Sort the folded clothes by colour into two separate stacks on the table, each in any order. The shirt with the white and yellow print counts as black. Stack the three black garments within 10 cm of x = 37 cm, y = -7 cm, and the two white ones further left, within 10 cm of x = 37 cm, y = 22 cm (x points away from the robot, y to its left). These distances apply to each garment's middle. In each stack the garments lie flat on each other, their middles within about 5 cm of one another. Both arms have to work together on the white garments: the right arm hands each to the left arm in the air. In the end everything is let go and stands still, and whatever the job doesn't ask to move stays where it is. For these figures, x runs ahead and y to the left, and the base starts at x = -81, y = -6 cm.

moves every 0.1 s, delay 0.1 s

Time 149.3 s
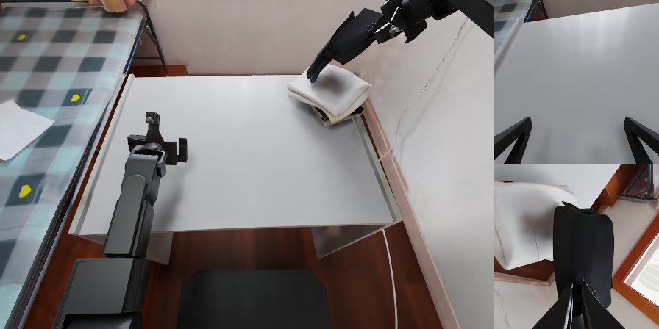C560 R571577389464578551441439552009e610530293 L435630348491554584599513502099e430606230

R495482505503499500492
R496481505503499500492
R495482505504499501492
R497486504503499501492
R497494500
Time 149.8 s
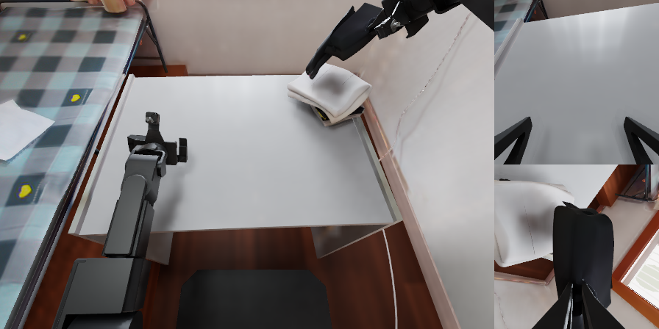C560 R570574389464577552440438550009e610529293 L435630348491554584599513502099e430606230

R499496500
R499496500
R500498500
R502498501
R502499500
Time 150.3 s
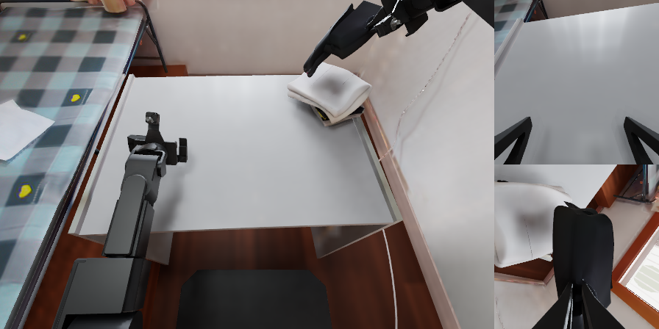C560 R569573389463577552440438550009e610529293 L435630348491554584599513502099e430606230

R502499501
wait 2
R496501500500504500492
R490501501500507501492
R473502500500510503492
R458506499499513504492
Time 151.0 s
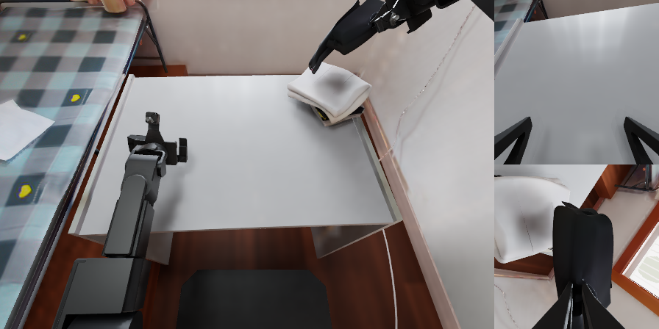C560 R570571391471576558447437557009e608532294 L435630348491554584599513502099e430606230

R449508497499513505492
R449506498499514506492
R453504499500515506492
R455504500500515506492
R454505498499515507492
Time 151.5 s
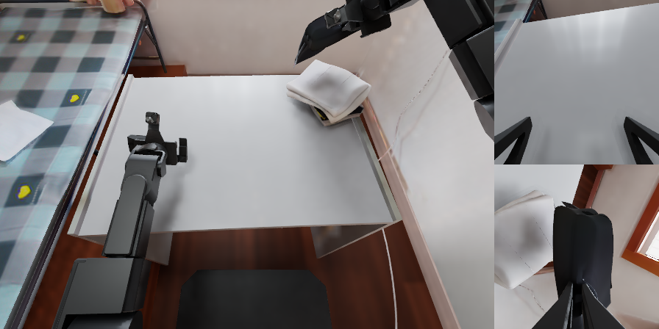C560 R553573391485576563468436570009e594546299 L435630348491554584599513502099e430606230

R454506498499515507492
R454509498498513507492
R456512498498512506492e451523502
R460515498498510504492e459515500
R464520498497508502492
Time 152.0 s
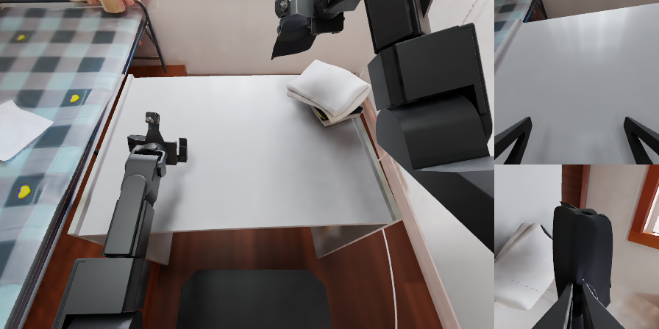C560 R533572392497574567492432573009e569561302 L435630348491554584599513502099e430606230

R464521498497506502492
R460522496497503502492
R463523496497502500492
R464523497e483500501
R465525494e487500500
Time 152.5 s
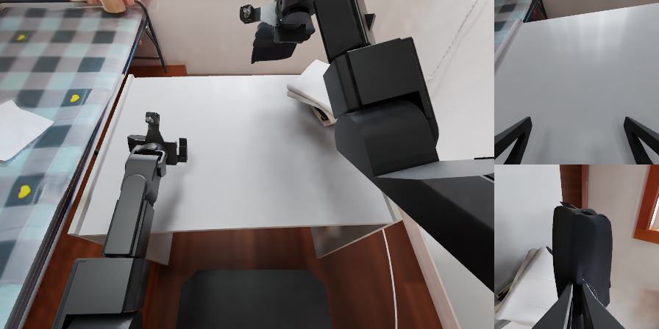C560 R517578392500574567502433574009e555565302 L435630348491554584599513502099e430606230

R468526492498498497492
R473528485
R474531478498498499492
R482533471
R489529469
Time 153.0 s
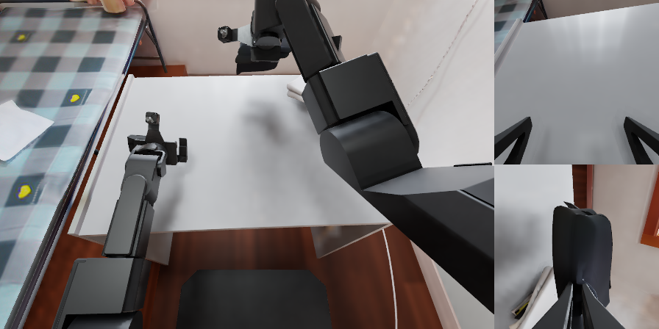C560 R506591386501577564502436577009e550570298 L435630348491554584599513502099e430606230

R492524470e509526480
R493523471e512523482
R500523475502498497492
R506528476
R503532475
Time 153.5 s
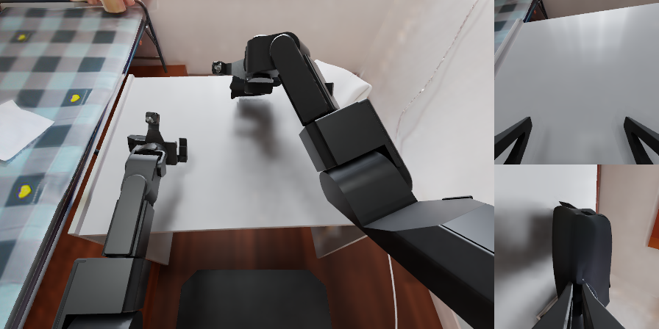C560 R502600375499576565502435576009e552580290 L435630348491554584599513502099e430606230

R502536475
R503538477e516515483
R505539479e517513485
R507539482499499496492
R504539483499500497492
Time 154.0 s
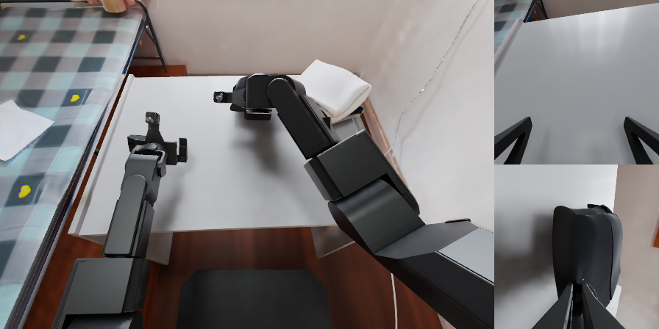C560 R502613366499575566503434575009e556587282 L435630348491554584599513502099e430606230

R504540485498499497492
R505541486497499497492
R505543486497500497492
R505546485497500496492
R506542485496499496492e508503495
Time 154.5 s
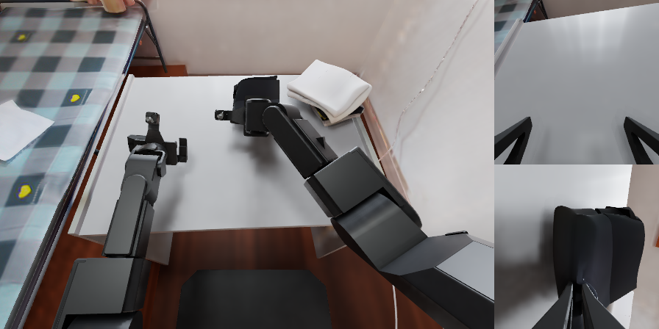C560 R501624364498573568503432573009e558591278 L435630348491554584599513502099e430606230

R507536487496499496492e509502497
R509523491497499496540
R507515493498500497540
R505511493498500498534
R505510493498500498514
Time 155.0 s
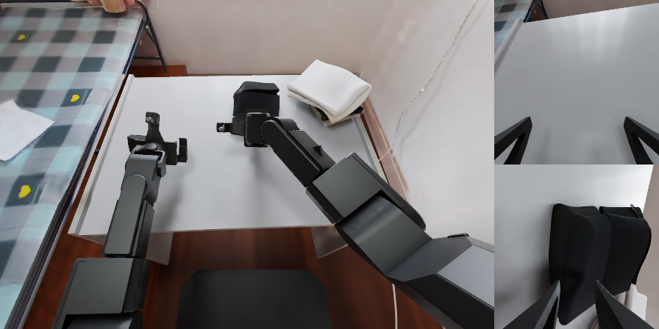C560 R502632361499575566502434575041e559591277 L435630348491554584599513502099e430606230

R505506491
R505503488
R502494482
R502487477e511506490
R501482477e511507489
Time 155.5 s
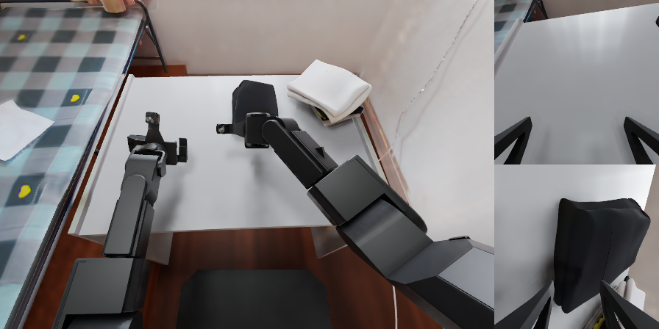C560 R502629358501576565501435576049e560592276 L435630348491554584599513502099e430606230

R504480479
R499488480
R499495484
R501502490
R501506493
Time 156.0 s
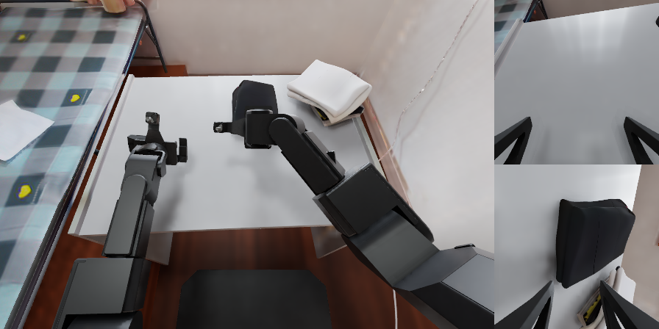C560 R503620352500575566501434575049e562594273 L435630348491554584599513502099e430606230

R502509493
R502509493
R502509493
R502509493
R502507495
R502503498
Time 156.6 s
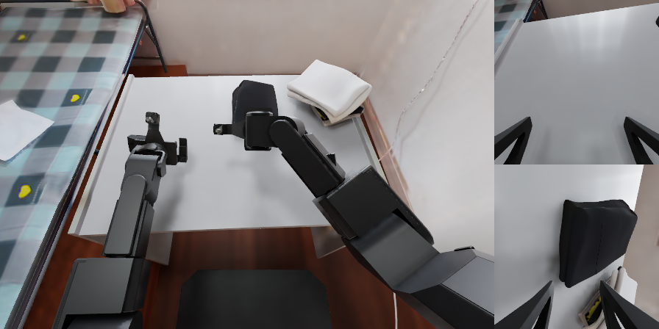C560 R503621350500576565501435576049e562594272 L435630348491554584599513502099e430606230

R501502499
hold
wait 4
R506499501501498499500
R511498501501497499500
R524496503501494498500
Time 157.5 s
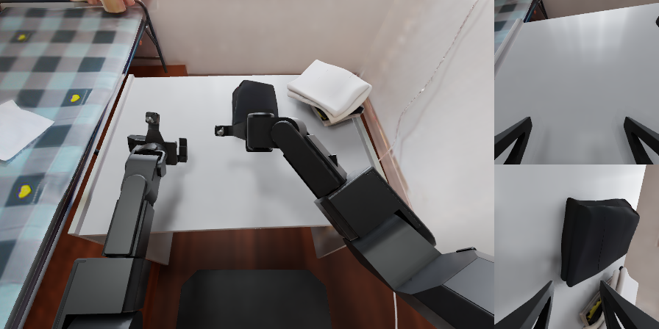C560 R504621350500576565499435576049e565594272 L435630348491554584599513502099e430606230

R529493503501491499500
R536489506502490498500
R535487507502490498500
R532484508503490498500
R530486507503489498500
